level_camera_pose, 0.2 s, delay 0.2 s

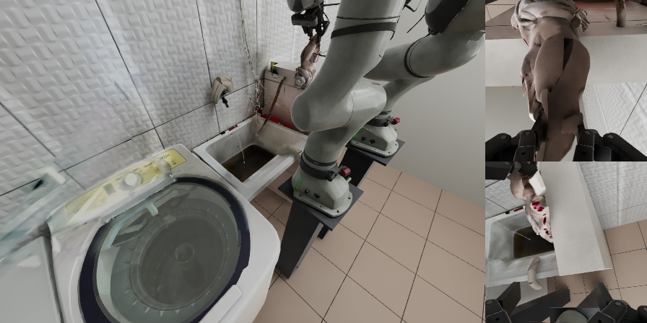R 545 214 975, -44 89 10, 78 32 54, 88. L 363 233 1108, 33 88 34, -72 -1 70, 39. Camera 700, -3 70 71, 100 4 0
R636553494456589510578532554088 L591558527533588534428499570039

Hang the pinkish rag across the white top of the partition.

L599564536529591530428500570000
